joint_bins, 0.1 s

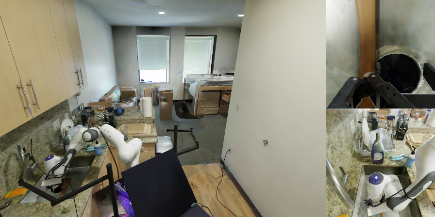R joints 29 58 21 -90 -30 146 85, 461 511 17, 2 5 -100, 36 93 6, 67. Camera -927 480 1156, 70 -62 -34, -66 -75 0

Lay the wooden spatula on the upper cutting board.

126 120 130 120 129 128 129 190
